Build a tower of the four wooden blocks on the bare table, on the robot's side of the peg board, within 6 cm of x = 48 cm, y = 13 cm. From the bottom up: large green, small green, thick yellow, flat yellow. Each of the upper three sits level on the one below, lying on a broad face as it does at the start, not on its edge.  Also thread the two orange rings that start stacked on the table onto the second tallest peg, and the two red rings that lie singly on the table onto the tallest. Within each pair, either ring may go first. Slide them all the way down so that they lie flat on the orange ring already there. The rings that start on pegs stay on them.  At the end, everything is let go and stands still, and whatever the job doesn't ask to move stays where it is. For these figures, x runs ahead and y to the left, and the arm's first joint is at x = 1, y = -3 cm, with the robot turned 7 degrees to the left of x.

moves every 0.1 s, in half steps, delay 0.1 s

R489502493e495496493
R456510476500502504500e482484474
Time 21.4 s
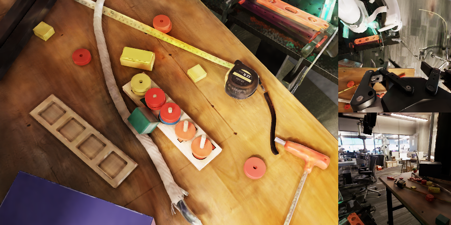C562 R582551352530595498561479424081e616493459

R408524453497502510500e461470448
R350540429497504514500e438456414
R299560413498502518500e411446381
R262580405502500522500e389446353
R318562428503498514500e409460379
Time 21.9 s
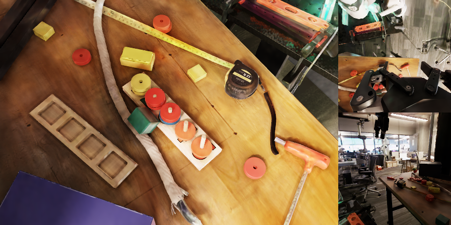C562 R562558343521598494560482422081e609488451

R310576432504496516500e402470372
R297586438506494521500e396484372
R276598445507492527500e390494369
R283606455508490525500e390506371
R314598466508490521500e402512388
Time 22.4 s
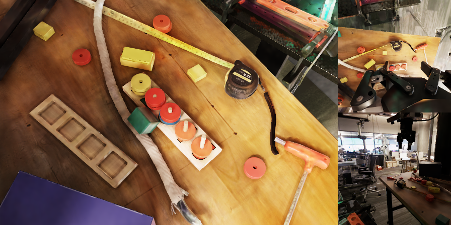C562 R526575332508600497562492422081e592483430

R366570475507490515500e428514417
R419534482505492511500e456510452
R457504488501494506500
R477486492499496506500
R484482496500496504500
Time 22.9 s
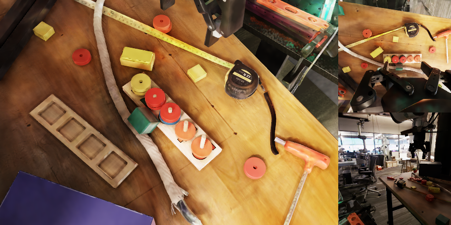C562 R507588329502600500565499424081e581485416

R486486501
R488488501
R492492503
R494494503
R497498506
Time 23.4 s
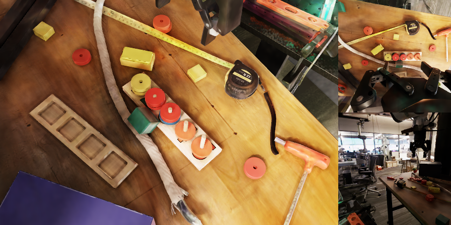C562 R506586328500600500566500425081e581485416

R499500506
R500500504
hold
hold
hold
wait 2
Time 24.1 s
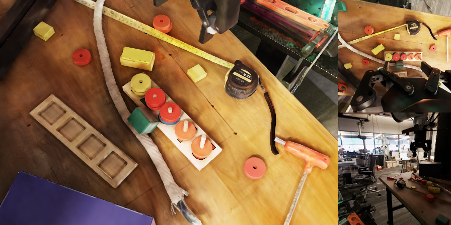C562 R505586329500600500566500425081e580485416

hold
hold
hold
R496518522500496500478
R492536545500492500478
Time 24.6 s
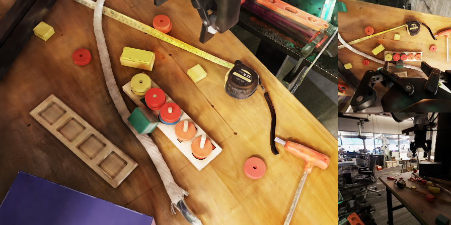C562 R505586329500600500566500425080e580485416

R488554567500488500481
R486566579498486502491
R487566577496486504500
R489564577495486506500
R491562577493484505500
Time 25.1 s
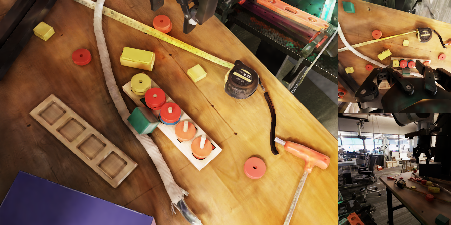C562 R502595340503600503571500430059e580485418

R493560576493484505500
R493560576493484505500
R493560576493486505500
R493558574493486505500
R497540552493490507500
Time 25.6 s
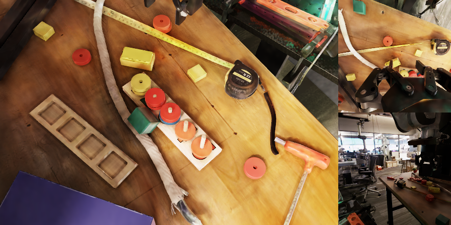C562 R499607355503600503578499437060e579485420

R498536546493490507500
R498530540495490508500
R496530540495492506500
R496528538495492506500
R495526532495494506500
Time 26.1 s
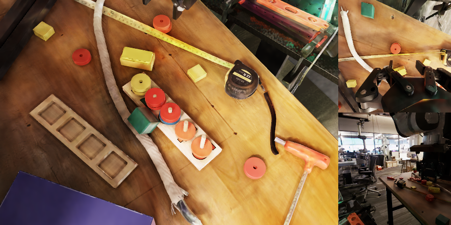C562 R497613363503600503581499442060e578485421

R498522524495496506500
R498520518495496506500
R496518516495496508500
R496518516495498508500
R494520518495498506500
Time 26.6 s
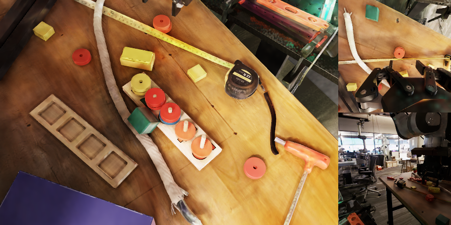C562 R497616367503600502583499445060e578485421

R494520518495498506500
R495516514495498506500
R497514510495498506500
R498512504495500506500
R498510502495500506500
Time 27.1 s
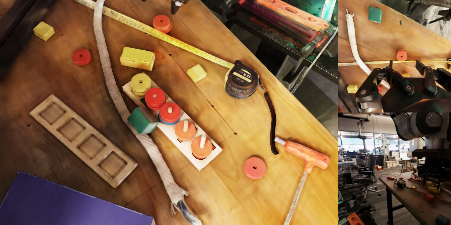C562 R497617370503600502584499446060e578485421

R498510500495500506500
R498510500495500506500
R500508502
R500504502
hold
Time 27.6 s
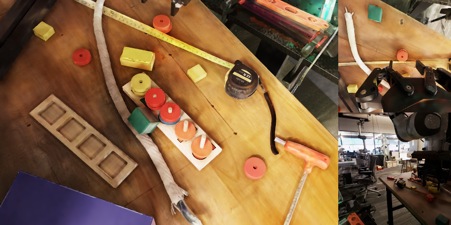C562 R496619370501600501584500446060e578485422

hold
R500496498
R502496498
R502496498
R502496498
R502496498
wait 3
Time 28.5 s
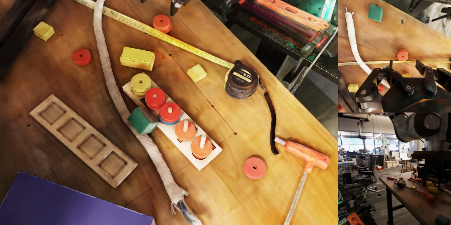C562 R496619370500600500584500446060e578485422

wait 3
R504518500
R506534501
R504540498
R500544496
R494544495
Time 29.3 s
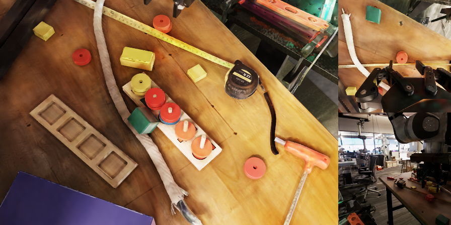C562 R498621371501600500584500446060e577485421

R493540493
R493536491
R493532491
R493528491
R493526491
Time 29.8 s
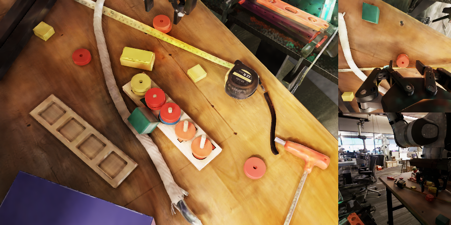C562 R498626371501600500584500446060e575486419

R493524491
R493520491
R493518491
R493516489
R493516489
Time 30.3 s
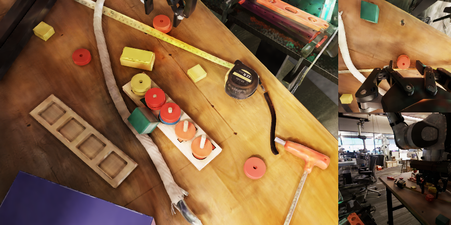C562 R498628371501600500584500446060e573486418

R495514489
R495514489
R495512489
R495512489
R495512491500500500460
R495508493500500500460
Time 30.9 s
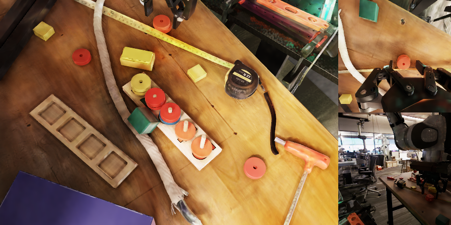C562 R498629371500600500584500446058e573487417

R494504495500500500460
R494500495500500500460
R494496495500500500462
R496498498500500500465
R498498500500500500465
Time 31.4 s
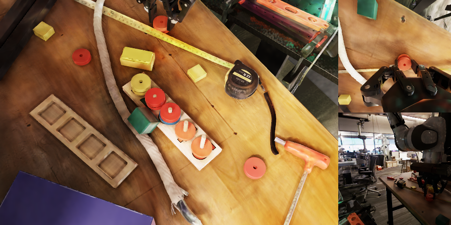C562 R497630370500600500584500446036e572487416

R500498500500500500465
hold
hold
hold
hold
R502500502
R502502502
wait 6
R502472502500494500490
R502442502500488500490
R502414496500474500490
R505394492502460500490
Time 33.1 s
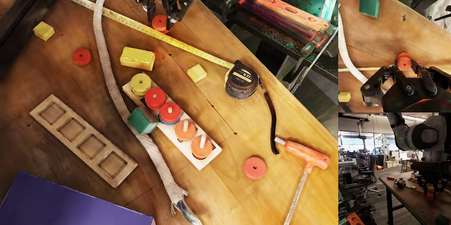C562 R496628369500600499586500449036e573487417

R508398479502452500490
R513412469504448500490
R517442449504446500490
R518466433506446501490
R515484447508460501490
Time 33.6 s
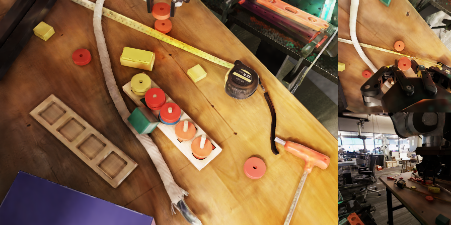C562 R498613362500600497597500476036e579485422

R512492441508460499490
R508498434508458499490
R503500446506466499490
R504500436506464499490
R505500428506460499490
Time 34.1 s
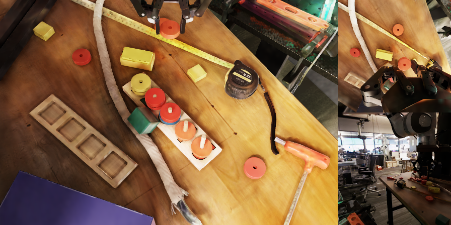C562 R501612349499600498600501502036e578485418

R504498440506466499490
R507498430506464499490
R507500424504460498490
R506500438504468496490
R507500430504464496490
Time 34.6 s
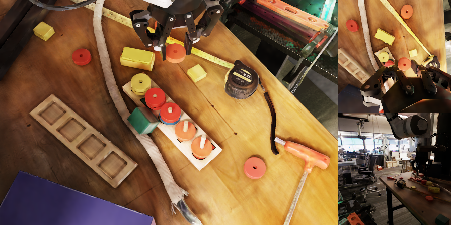C562 R503612335499600498597502526036e575487411

R507500424504460496490
R504498434504468498490
R507500426504466498490
R507500426504464496490
R506500434506468497490
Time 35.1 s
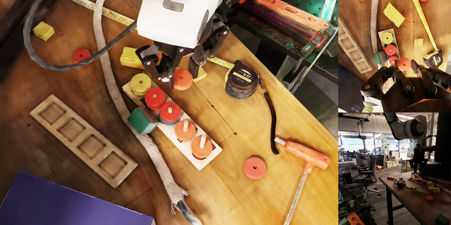C562 R505612322499600498588502547036e572490405

R504506440506470499490
R501512450504472498490
R498516458504474498490
R497516468506478499490
R496510480506484499490
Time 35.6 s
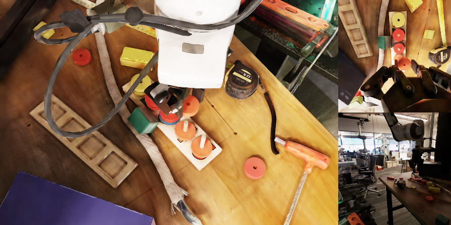C562 R507614311500600498578501563036e569493398

R495510487506490501490
R495510493504496500490
R494512497
R494514497
R494516495
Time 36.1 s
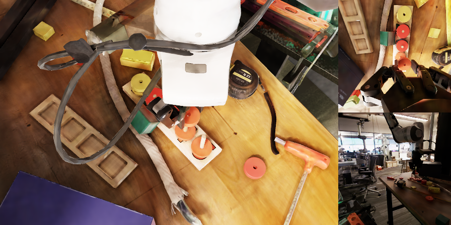C562 R508617309501600499574500567036e568495395

R493516493
R493510493
R491506493
R491500493
R491498493
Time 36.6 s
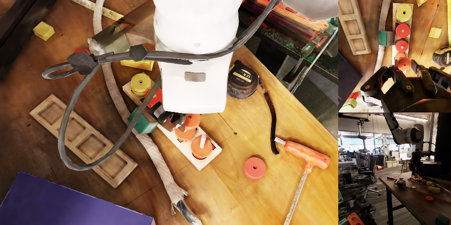C562 R508619309502600500574499567036e567496394

R490498495
R490498495
R492500497
R492500499
R494502499
R496502502
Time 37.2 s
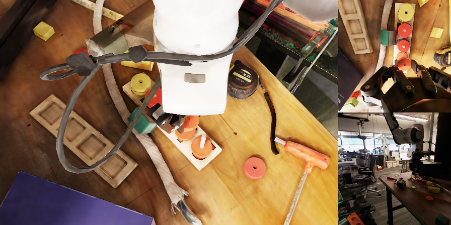C562 R507619308501600500574500567036e567496394

hold
hold
hold
hold
hold
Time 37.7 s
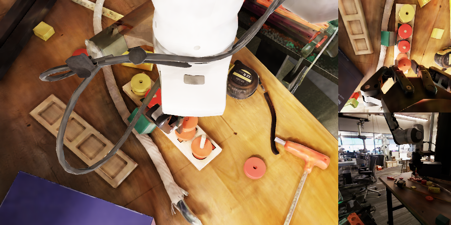C562 R507619308500600500574500567036e567496394

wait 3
R500498500
hold
R498500500
hold
hold
R500502500
hold
hold
R500504500
R500504500
R500506500
R500504500
R500504500
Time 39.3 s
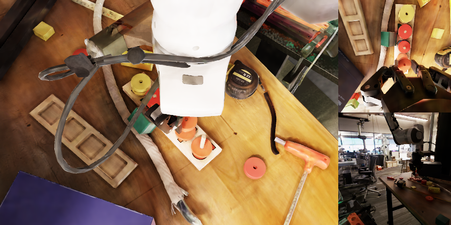C562 R507619308500600500574500567036e566496394

hold
R500502500
R500504500
hold
hold
hold
R500504502
R500506502
R500506502
R500508502
R500512502
R500518502
R500524502
R500524502
R500500500
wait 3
R500496500
R500492500
R500492500
R500492500
R500492500
R500492500
R500492502
R502494502
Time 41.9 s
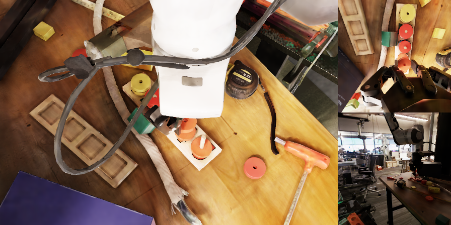C562 R506620308500600500574501567036e566496393

R502494504
R504496504
R504496504
R504496504
R504496504
R504496504
R502498504
hold
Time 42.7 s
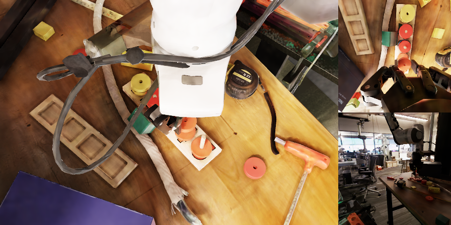C562 R506619308500600500574500567036e566496394

hold
hold
hold
Re500500500
Re500500500
Re500500500
Re500500500
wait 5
R502500502
R502502502
hold
hold
R500504502
hold
hold
R498502500
R498502498
R498504498
R498504498
R498504498
R498504498
R498504496
R498506496
R498506496
R498506496
R496506496
R496506496
R496506496
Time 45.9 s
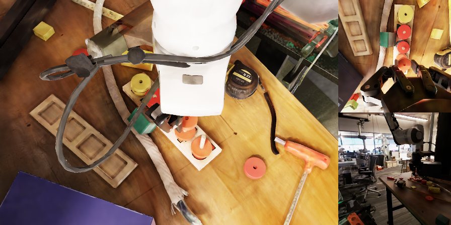C562 R507620309500600500574500567036e566496394

R498506496
R498508498
R500510498
R500516500
R500522500
R500524500
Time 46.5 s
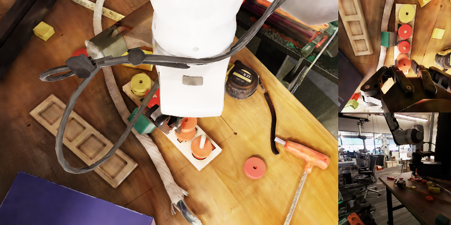C562 R507620308500600500574500567036e566496393

R500526500
R498522500
R498512500
R498512500
R500512500
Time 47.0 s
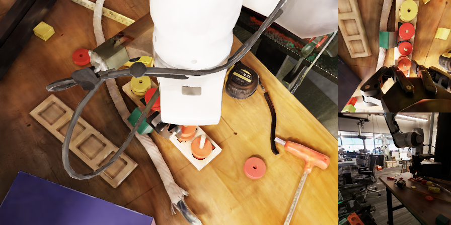C562 R507625308500600500574500567036e565498392

R500510500
R500508500
R500504500
R500502500
R500502500
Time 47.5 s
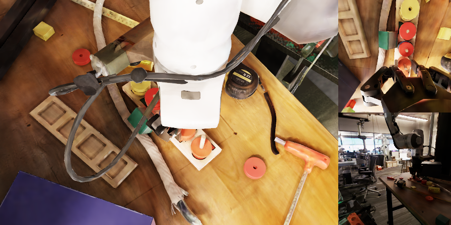C562 R507627308500600500574500567036e564498391

hold
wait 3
R500500502500500500524
R500500502500500500524
R500500502500500500524
R500500502500500500523
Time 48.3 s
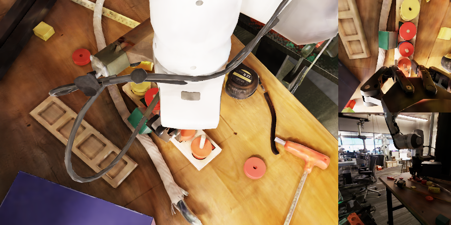C562 R507627308500600500574500567040e564499391

R500498500500500500515
R500498500500500500506
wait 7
R500466504
R497432506500498500500
R495426536502494500500
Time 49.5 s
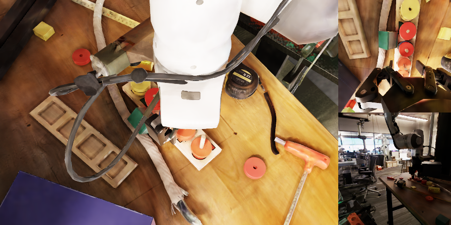C562 R506626308500600499574501567059e564498392

R492432568502492498500
R491446594504492496500
R494472610504492496500
R499488616504492496500
R503500615504492496500
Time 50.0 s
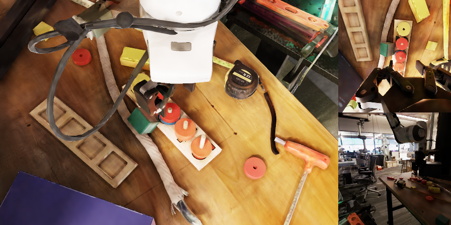C562 R502617318499600499571502571059e568493399

R508500587502496496500
R504500583500496498500
R500502582498494500500
R497502592498494500500
R499500576
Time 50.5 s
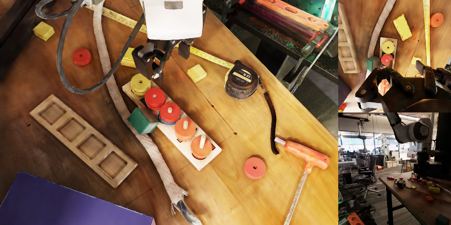C562 R501619335500600501568499574059e570490406

R497500578498496500500
R496500580496496500500
R493502590496494500500
R497500574
R497498572498496500500
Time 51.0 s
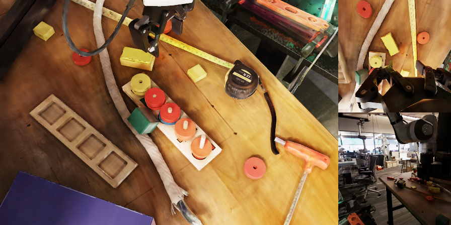C562 R498620350500600501565499576059e572488412

R500498562
R498498558498496502500
R499498554
R497496548
R501496536
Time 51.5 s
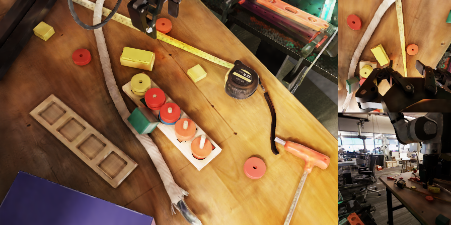C562 R497621361501600501563499578059e574486416

R499494530498498502500
R500494526
R498494526
R498494526
R498496526498498500500
